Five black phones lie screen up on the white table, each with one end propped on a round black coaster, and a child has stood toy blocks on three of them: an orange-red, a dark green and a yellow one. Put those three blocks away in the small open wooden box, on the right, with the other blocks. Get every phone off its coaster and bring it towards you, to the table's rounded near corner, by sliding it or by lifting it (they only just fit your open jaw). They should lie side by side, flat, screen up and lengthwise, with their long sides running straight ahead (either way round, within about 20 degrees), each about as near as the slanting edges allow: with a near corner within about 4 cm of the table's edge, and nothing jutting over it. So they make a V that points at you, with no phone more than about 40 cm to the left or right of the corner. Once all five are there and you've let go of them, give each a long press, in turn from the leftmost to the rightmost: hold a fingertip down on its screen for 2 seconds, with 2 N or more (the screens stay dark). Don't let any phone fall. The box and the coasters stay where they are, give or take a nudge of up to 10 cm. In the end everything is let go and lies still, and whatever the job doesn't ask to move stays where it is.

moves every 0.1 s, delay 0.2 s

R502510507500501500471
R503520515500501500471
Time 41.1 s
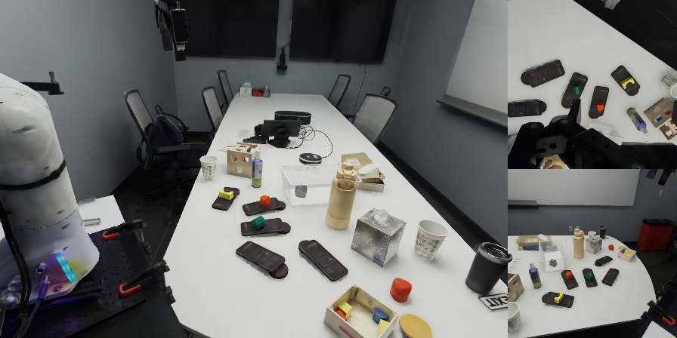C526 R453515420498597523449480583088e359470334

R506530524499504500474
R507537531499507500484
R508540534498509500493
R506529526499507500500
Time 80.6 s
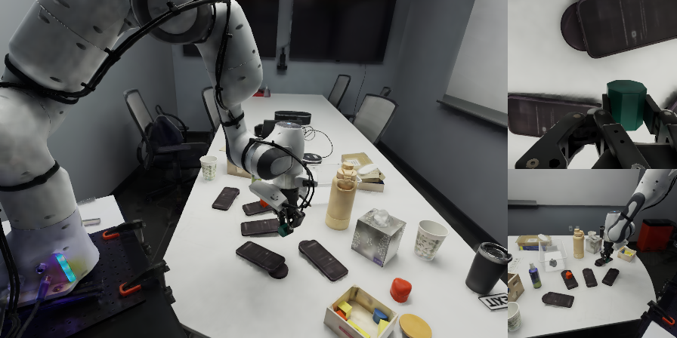C526 R531641423507600502441502581036e461491382

R525498471500500504490
R521499478501500503490
R524501477501500503490
R525503476501500503490
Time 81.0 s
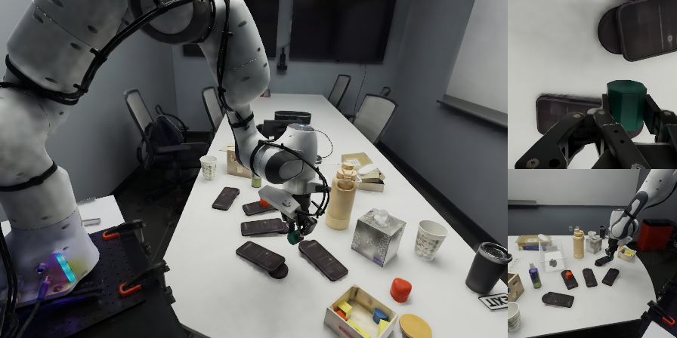C526 R537640412506600501441503580036e463491377

R527504472501500504490
R524504479502501503490
R525504478502501503490
R526504477502500503490
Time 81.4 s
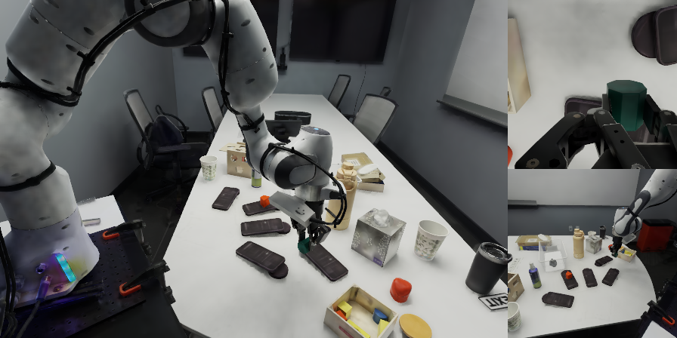C526 R543639402505600500440503580036e464492372

R529504473502500503490
R525504480502500503490
R526504478502500503490
R527504477502500503490
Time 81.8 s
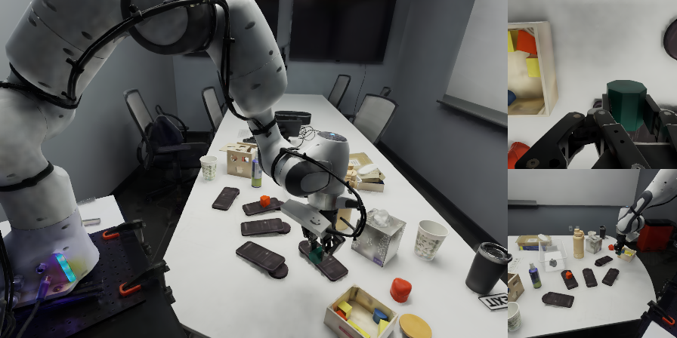C526 R550639392505600499439503579036e466494367

R530504473502500503490
R526504480502501503490
R527505478502501503490
R528505477502500503490
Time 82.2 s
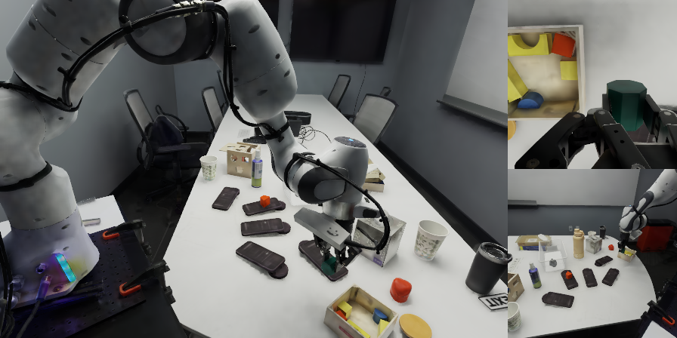C526 R556639382504600498439503579036e468497363

R531505473502500503490
R527505478502500503490
R528508477503501502490
R529510476503501502490
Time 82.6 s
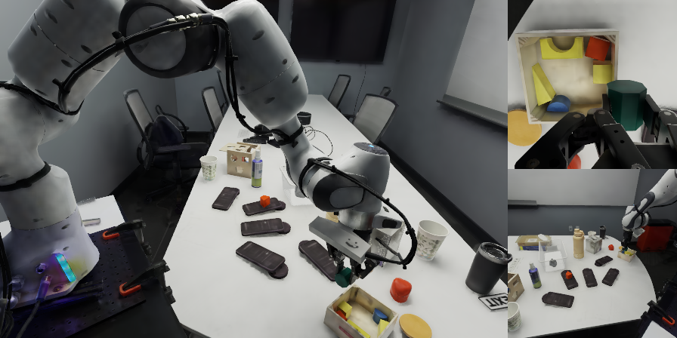C526 R563639373502600498438503578036e470501359

R529511476503501502490
R527517480503501502490
R523522486503501501490
R517520494503501501490
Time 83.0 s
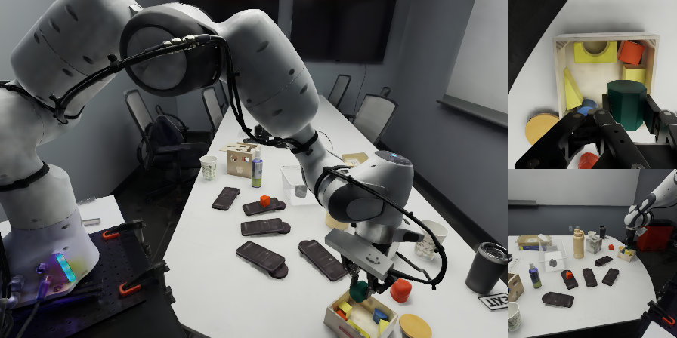C526 R569640363502600498438503578036e472506356

R512521501
R509519505
R508513506
R508512506
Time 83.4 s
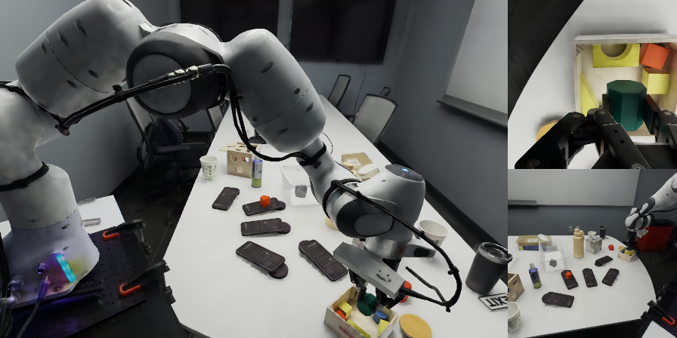C526 R572645359501600498438502578036e474512354

R507511506
R507512506
R507513506
R507513506
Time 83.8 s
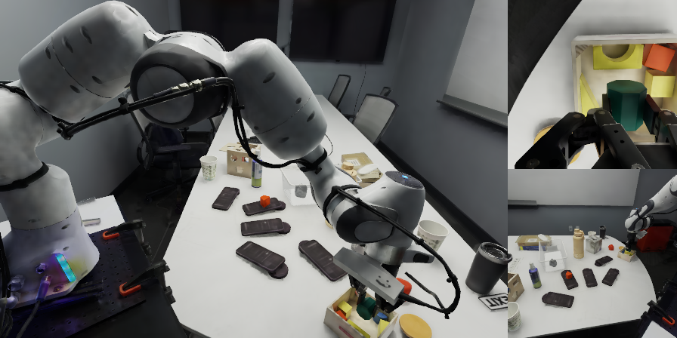C526 R572648359501600498438502578036e475515354

R507514506
R507511506
R508508506
R508505506
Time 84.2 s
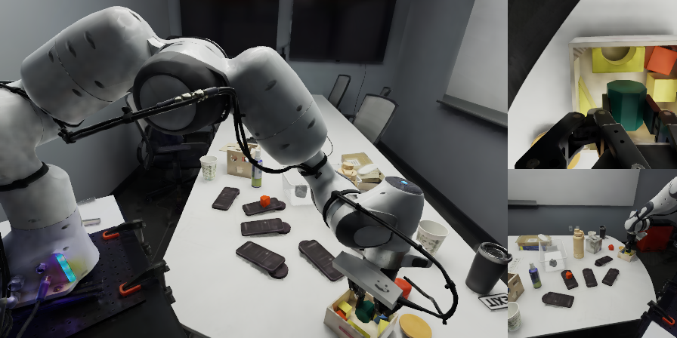C526 R572651359500600499438501578036e476517354

R508504506
R508503506
R507503507
R506503506
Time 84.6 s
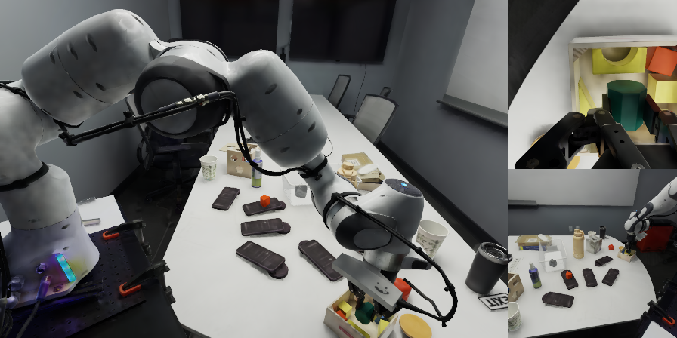C526 R572652359500600499438501579036e476519354

R504503503
R501502500
hold
R499499498
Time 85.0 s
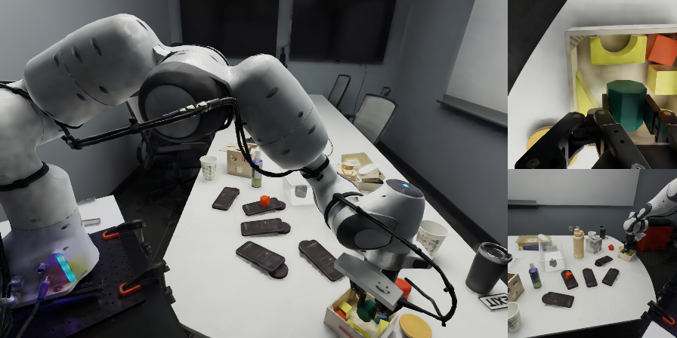C526 R574653361501600500438501579036e476520354

R498498499
R499498500
R498499500
hold
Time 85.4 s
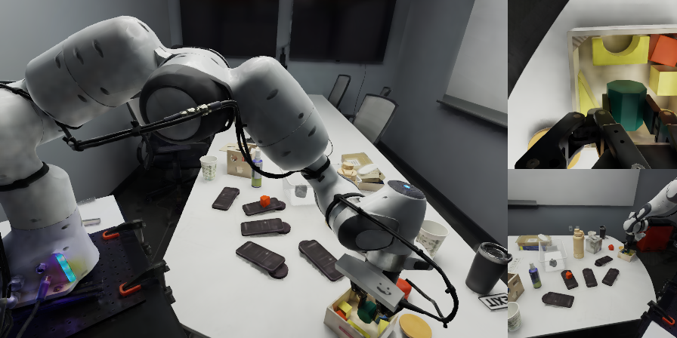C526 R574653360501600500439500579036e476521355

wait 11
R499502501
R499505500
R499508500
R500511499
R501512497
R502513495
R503511495
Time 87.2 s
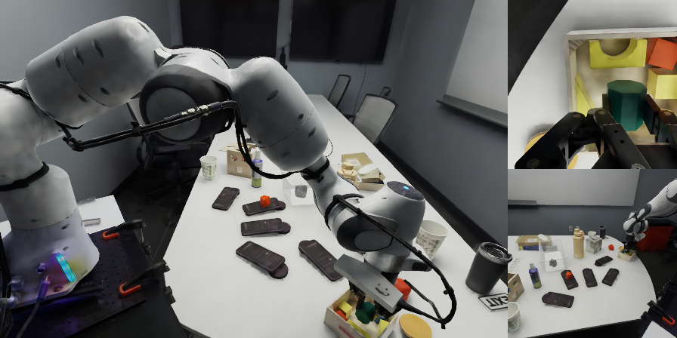C526 R573654361500600500439500579036e476521355

R505511494
R506511493
R507510494
R507509496
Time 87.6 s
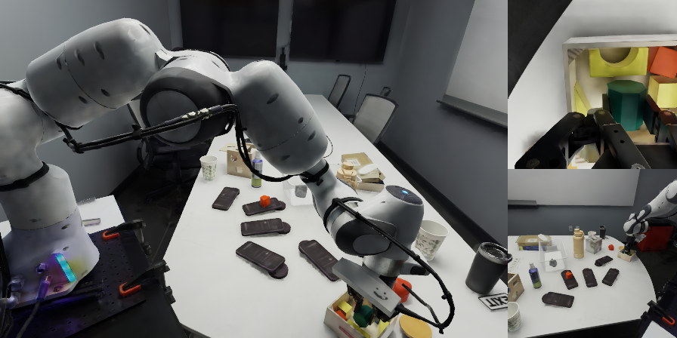C526 R572656359499600500438500579036e477522354

R508507497
R509506498
R509506498
R509506498
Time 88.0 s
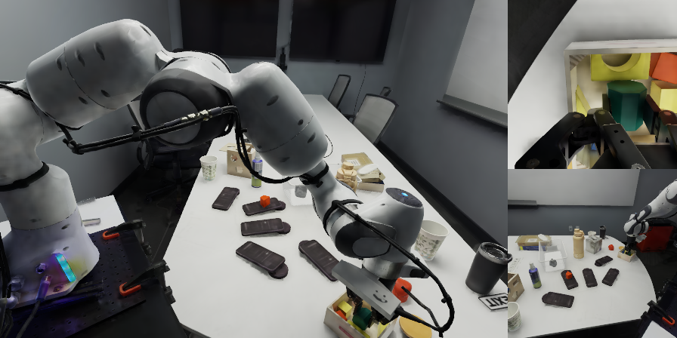C526 R571657359498600499438499579036e477522354

R509506498
R508505499
R506504500
R504501501
R502500502
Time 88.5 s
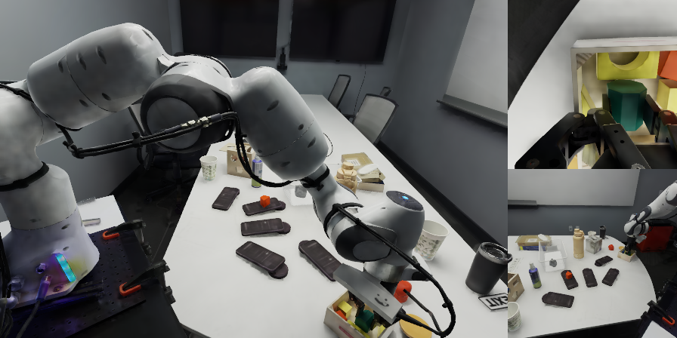C526 R573658358500600500439500579036e477524354

R500498502
R499498502
R499499502
R498499501
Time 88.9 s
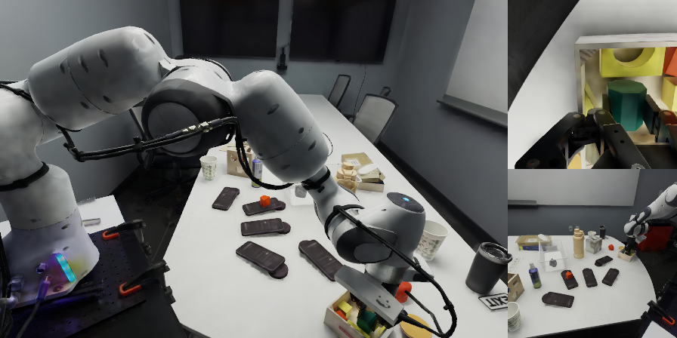C526 R574659358501600500439501579036e477525354

R498499500
R498499500
R498499500
R498499500
R498499500
R498499500
R498499500
R498499500
R498499500
R498499500
R498499500
R498498500500500501514
R498498500500500501509
R498497500500500501509
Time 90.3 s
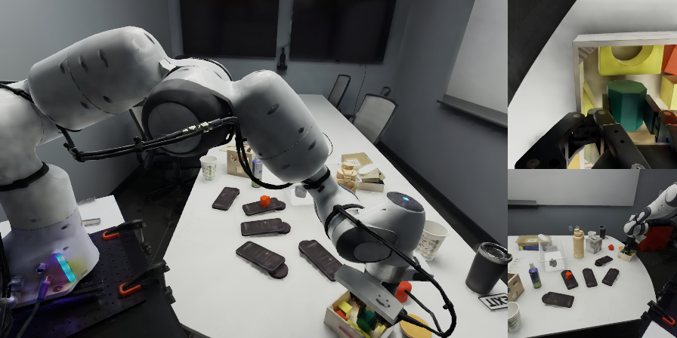C526 R574659358501600500439500579036e477525354

R498496500
R498490500
R497485500
R497472499
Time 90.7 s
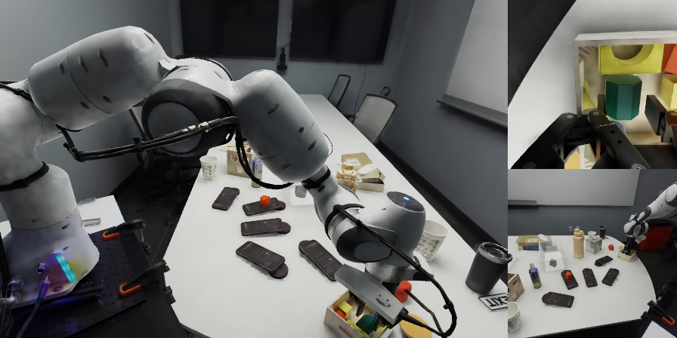C526 R574658358501600500439500579045e477525354

R495462499
R493458504
R489458508
R483466521
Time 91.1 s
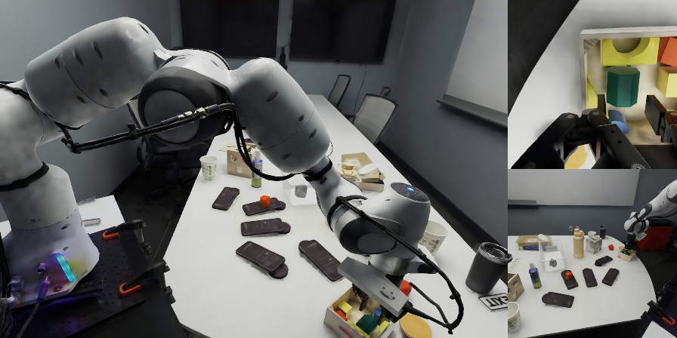C526 R575653358502600500439501579045e476522354

R477474531499499501500
R478483530
R477489534
R479493537499501499500
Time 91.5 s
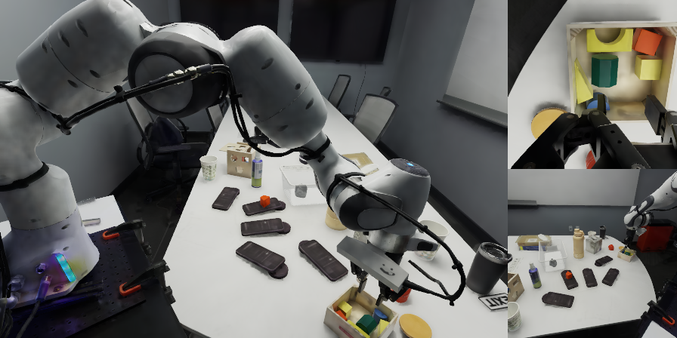C526 R573641364501600501437499578045e474511355

R479495540
R483497531
R483497532
R483497533499502498500
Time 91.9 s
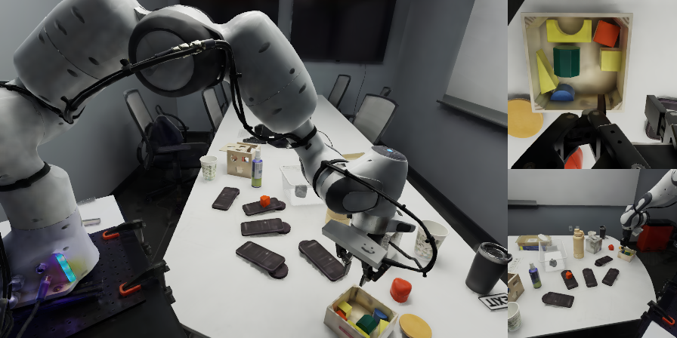C526 R567640376500600502435499576045e472506360

R482497538499502498500
R486497531499502498500
R486497533499502498500
R486497534499502498500
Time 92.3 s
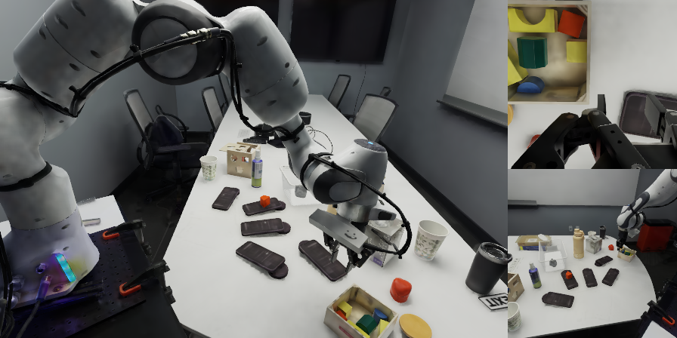C526 R561640387500600502435498576045e471502364

R484497538499502497500
R487498531499502497500
R486497533499502497500
R486497534499502498500
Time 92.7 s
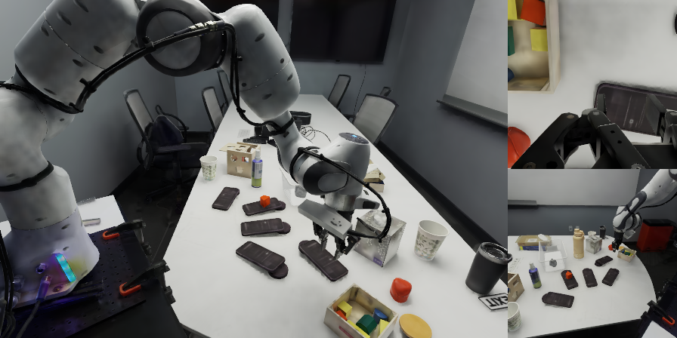C526 R557640398501600503434498575045e469500369

R485497538499502498500
R488497531499502498500
R488498533499502497500
R487498534499502497500
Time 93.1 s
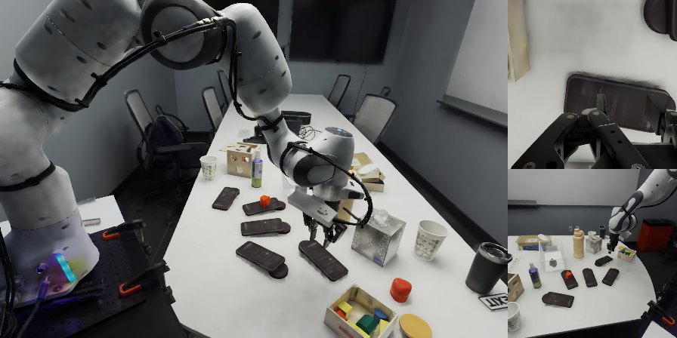C526 R552639407501600503434498575045e468499373

R485498538499501497500
R489498530499501497500
R489497532499501497500
R488497533499502497500
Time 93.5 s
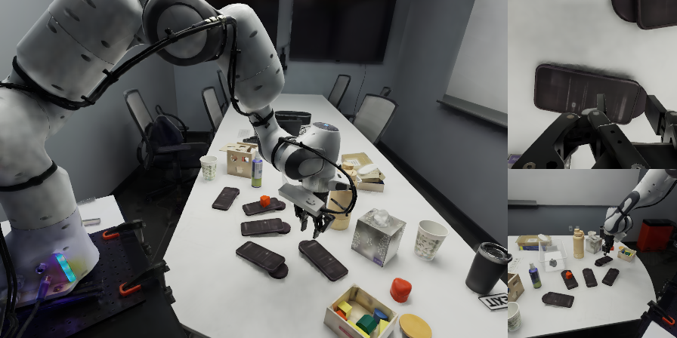C526 R547639420501600504433498574045e467498378

R487498538499502497500
R490498531499502497500
R489498533499502497500
R489498534499502497500
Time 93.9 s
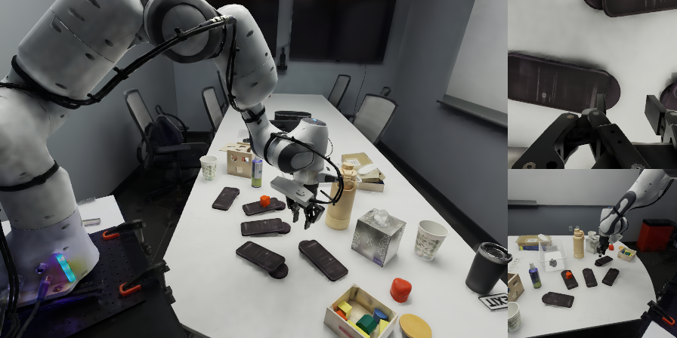C526 R542639431502600504432498574045e465497383

R488499537499501497500
R491499530499501497500
R491499532499501497500
R491499534499502497500
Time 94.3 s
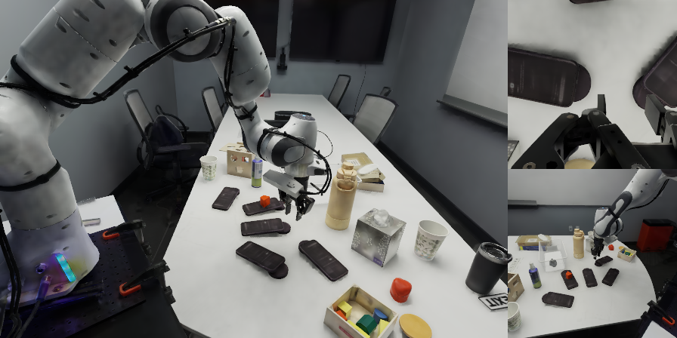C526 R536639442502600505432498573045e463497388

R490499539499502496500
R494499533499502496500
R495500535499502496500
R496500537499501496500
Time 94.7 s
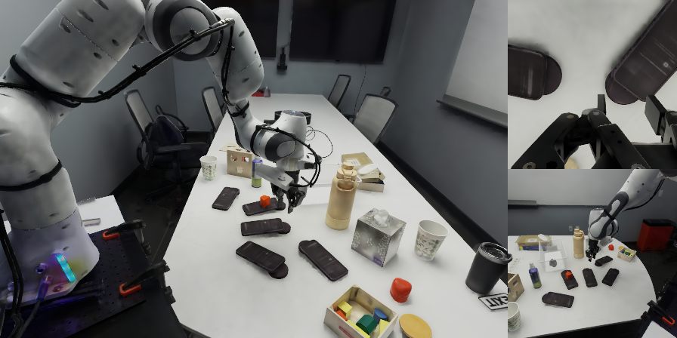C526 R531639452502600505431497573045e461497393

R496500541499501496500
R499502535499502496500
R498504537499502497500
R497506538499502497500
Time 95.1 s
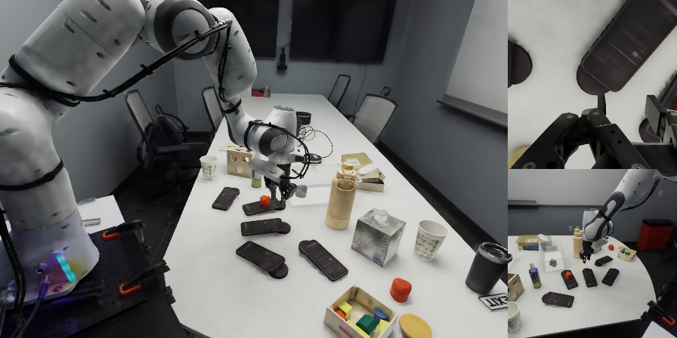C526 R526638461503600506431498572045e459497397

R495507543499501497500
R498508536498501497500
R497510538498501498500
R497512539498502498500
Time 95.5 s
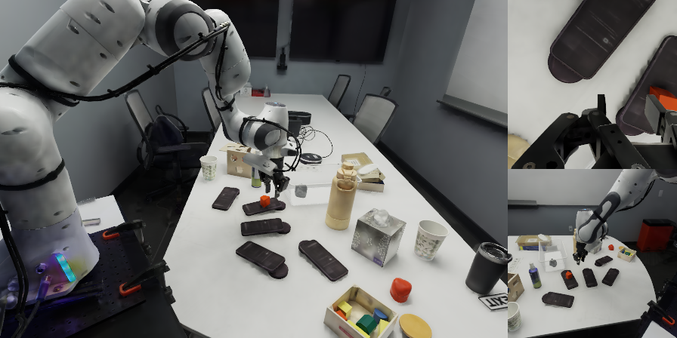C526 R521637474504600507430498571045e456498403

R497513540498502498500
R499513534498502498500
R501516529498502497500
R503518524498502497500
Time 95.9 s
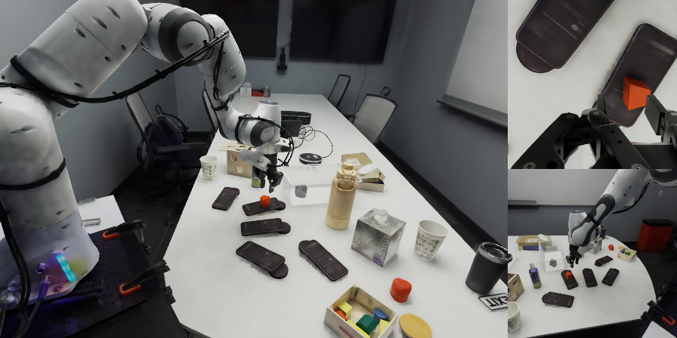C526 R517638483504600508429497571045e454501407

R505519521497502498500
R506518519497502498500
R508515515498502498500
R509515511498502497500
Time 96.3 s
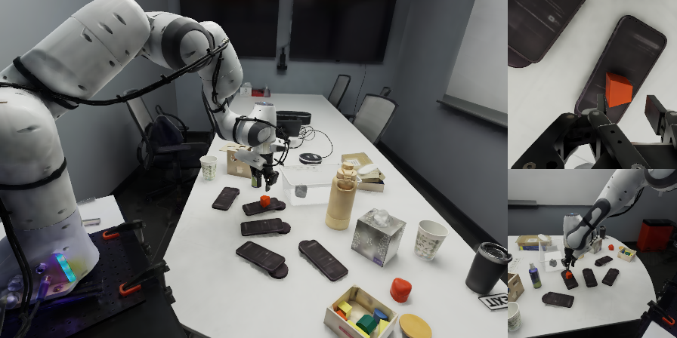C526 R514641490504600508429498570045e453505411

R509515508498502497500
R509516506498502497500
R509516507498502497500
R509517507498502497500
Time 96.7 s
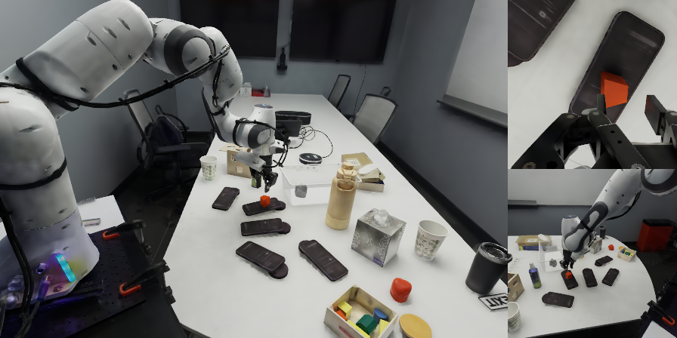C526 R513643492504600508429498570045e453508413

R509515508498502497500
R509513507498502497500
R510510507499502497500
R510508506499502497500
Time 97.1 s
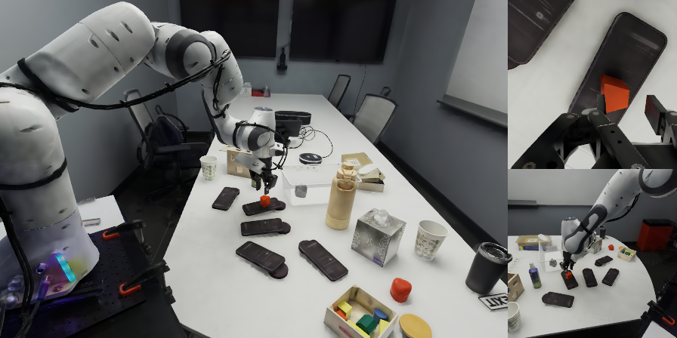C526 R513646492504600507429498570045e454510414

R510507506499502497500
R508506506499502497500
R506505505
R503503503
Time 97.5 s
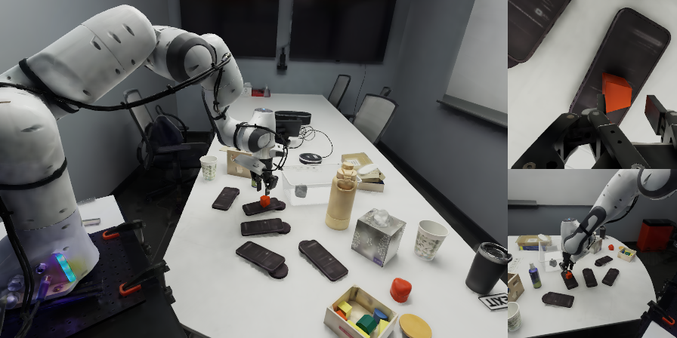C526 R514647493505600507430499571045e454512415

R502500501
R501499499
R501498498
R499498497
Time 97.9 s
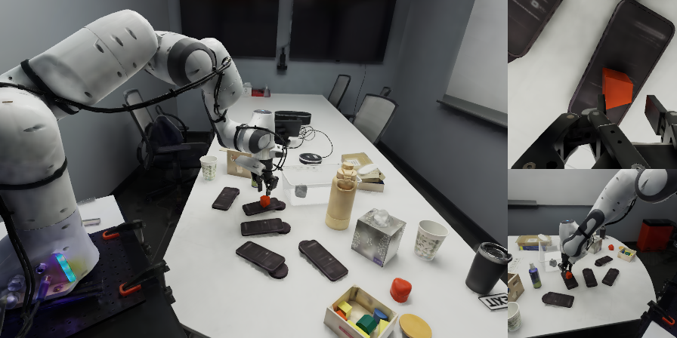C526 R515648495507600506430500572045e453514416

R498499498
R498499498
R498499498
R498499498
R498499498
R498498498
R498498498
R498498498
R498498498
R498498499
R498498499
R498498499
R498498499
R498499499
hold
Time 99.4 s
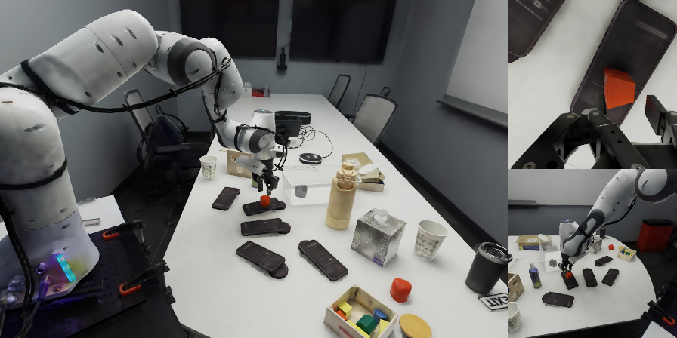C526 R516648494507600506431501572045e453514416

hold
hold
hold
hold
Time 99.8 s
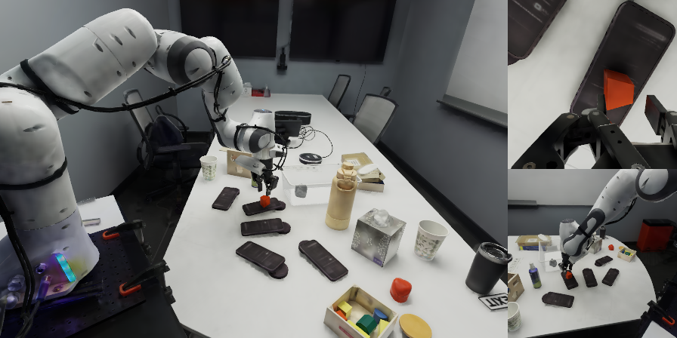C526 R515648494507600506431500572045e453513416

R501503501500500500517
R501505501500500500517
R501509501500500500515
R501512501500500500505
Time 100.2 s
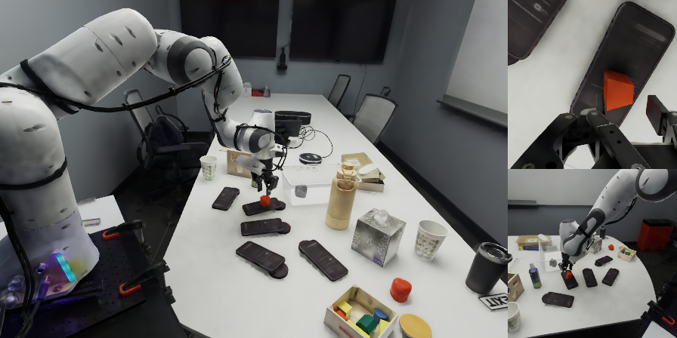C526 R515648494507600506431500572051e453513416

R501515501
R502518501
R503516502
R504516503
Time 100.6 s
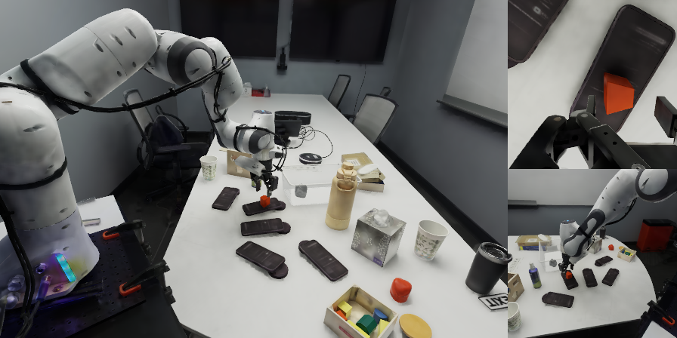C526 R514649493506600506430500572062e453513416

R506516505
R507515506
R508516507
R509517507
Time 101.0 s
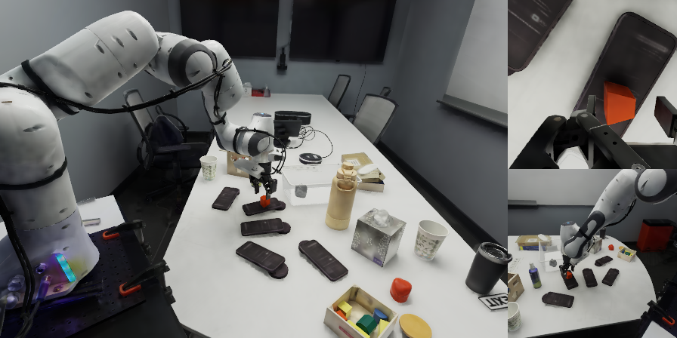C526 R513652492505600505431500572062e454514416

R510516508502499498500
R510514509502499497500
R511512509502499497500
R511510510502499497500
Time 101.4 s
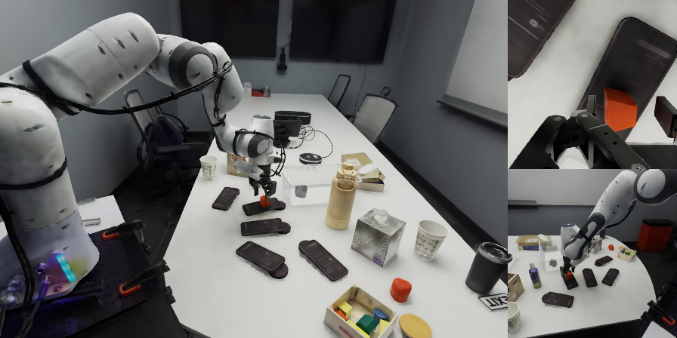C526 R513654491505600504431500572062e454516416

R511509510502499497500
R511509509502499497500
R509509508502499498500
R507507506
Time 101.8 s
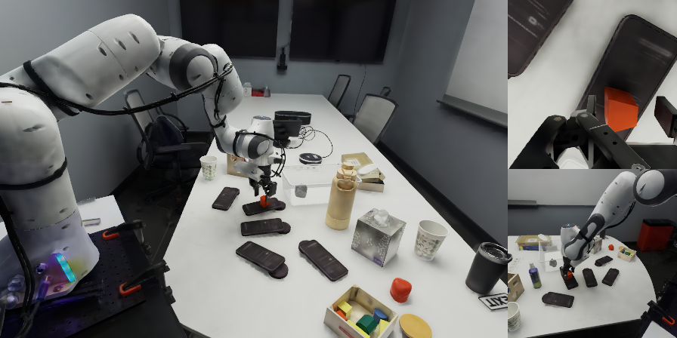C526 R513654492505600505430500572062e454517416

R504504504
R502500502
R500498501
R499497500
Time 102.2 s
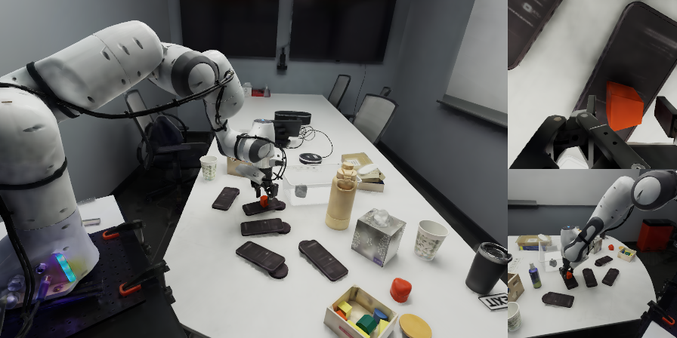C526 R515657494506600506430500572062e455520417

R499498499
R498498498
R498498498
R498498498
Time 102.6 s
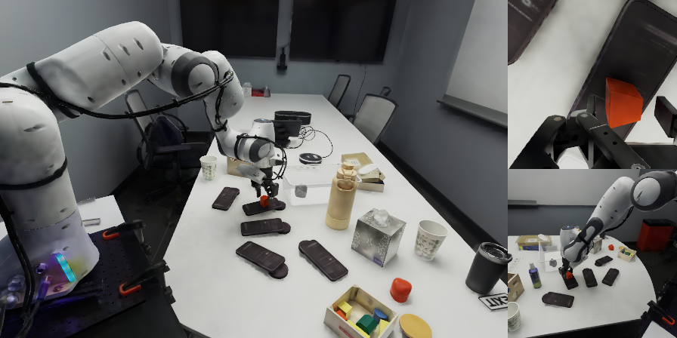C526 R516657494507600507430500571062e455520417

R498498498
R498498498
R498498498
R498498498
R498498498
R498498498
R498498498
R498499498
R498499498
R498499498
R498500498
R499500499
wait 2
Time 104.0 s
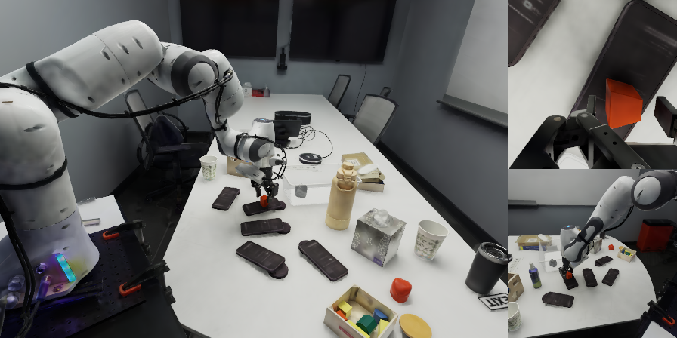C526 R515656494507600506430500571062e454520417

R500500500500500500460
R500500500500500500460
R500500500500500500460
R500500500500500500460
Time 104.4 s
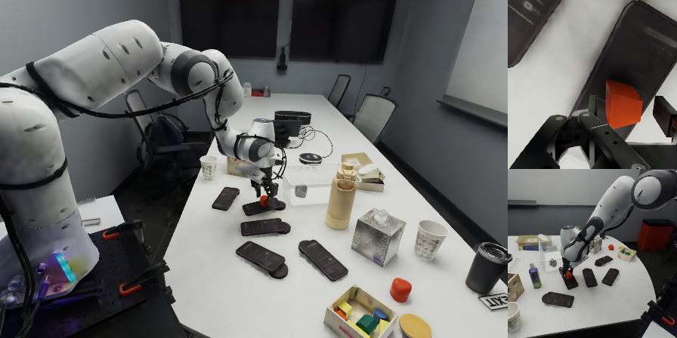C526 R515656494507600506430500571059e454520417

R500500500500500500460
R500500500500500500470
R500500500500500500470
R500500500500500500470
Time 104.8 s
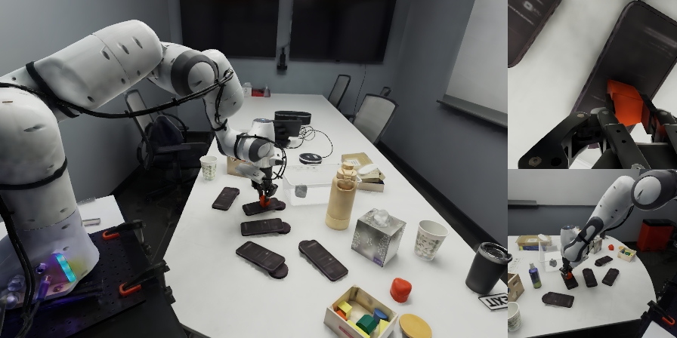C526 R515656494507600506430500571030e454520417

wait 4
R500487500
R500474500
R502462495
R503454490499501500490
R507457477499502501490
R511464467499503501490
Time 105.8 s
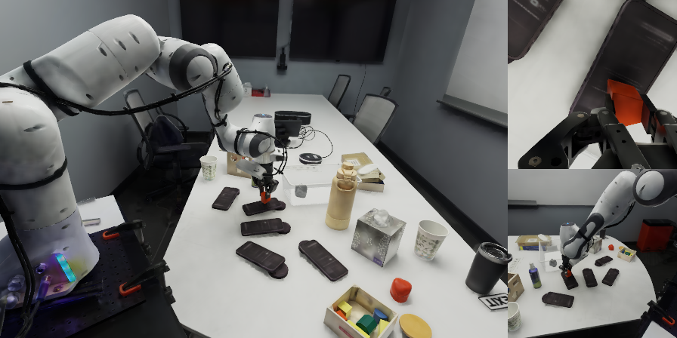C526 R516650494507600506430501571030e454515416

R509477469
R510487465
R511494462500502502490
R514496459
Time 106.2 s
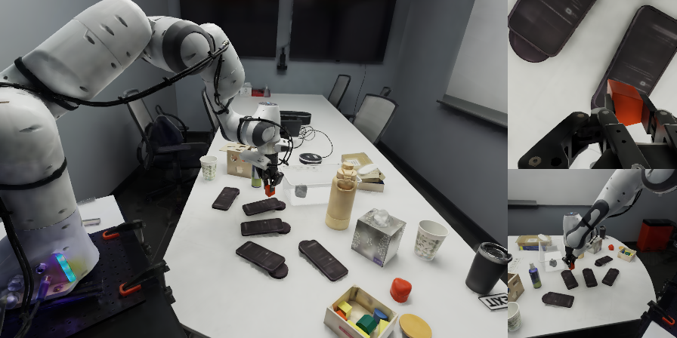C526 R520640487507600505432501573030e454506412

R512497469501502501490
R514497469
R515497469502502500490
R518498466502502499490
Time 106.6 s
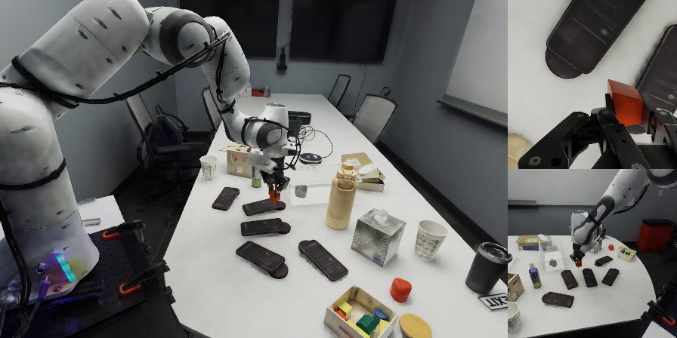C526 R524639474505600503433501574030e456502406

R516498472502502499490
R517498470502502499490
R518498469502502499490
R520498465502502499490
